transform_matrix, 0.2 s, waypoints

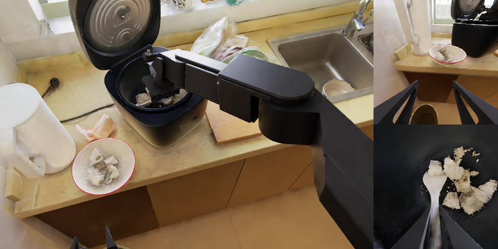R 641 20 136, 15 29 -95, 30 -92 -23, 16. L 307 253 89, 97 7 -24, 7 -100 0, 70. Camera 113 71 773, 54 -15 -83, -27 -96 0
right matrix: 0.941 0.302 0.151 0.641 0.251 -0.925 0.287 0.020 0.226 -0.232 -0.946 0.136; gripper: 0.016
left matrix: 0.241 0.070 0.968 0.307 0.014 -0.998 0.068 0.253 0.970 -0.003 -0.241 0.089; gripper: 0.070

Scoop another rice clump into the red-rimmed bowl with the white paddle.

right matrix: 0.920 0.346 0.182 0.642 0.280 -0.908 0.312 0.013 0.273 -0.236 -0.932 0.127; gripper: 0.000
left matrix: 0.241 0.070 0.968 0.307 0.014 -0.998 0.069 0.253 0.971 -0.003 -0.241 0.089
